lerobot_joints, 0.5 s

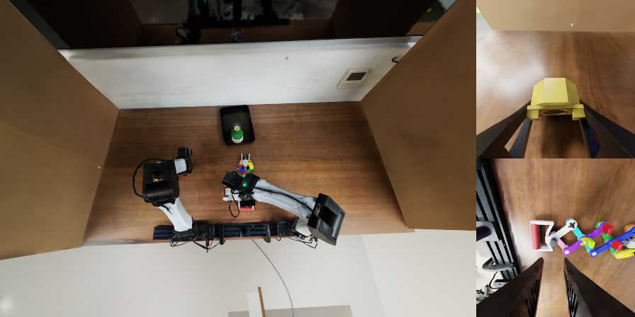R joints 59 93 65 -62 2 -32, 147 -10 102, 3 -2 -100, 100 3 3, 29. L joints 7 115 51 -17 -61 -81, 295 435 33, -5 88 -48, 100 6 0, 61. Camera 28 26 910, 37 0 -93, -4 -100 -1
{"right_j1.pos": 58.7, "right_j2.pos": 93.3, "right_j3.pos": 64.7, "right_j4.pos": -61.5, "right_j5.pos": 2.4, "right_j6.pos": -31.7, "right_grip.pos": 30, "left_j1.pos": 7.3, "left_j2.pos": 115.2, "left_j3.pos": 51.1, "left_j4.pos": -17.2, "left_j5.pos": -61.2, "left_j6.pos": -80.7, "left_grip.pos": 63}

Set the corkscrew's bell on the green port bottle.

{"right_j1.pos": 58.5, "right_j2.pos": 90.4, "right_j3.pos": 62.1, "right_j4.pos": -58.2, "right_j5.pos": 4.2, "right_j6.pos": -29.0, "right_grip.pos": 31, "left_j1.pos": 7.0, "left_j2.pos": 104.3, "left_j3.pos": 55.5, "left_j4.pos": -33.0, "left_j5.pos": -60.3, "left_j6.pos": -81.4, "left_grip.pos": 21}
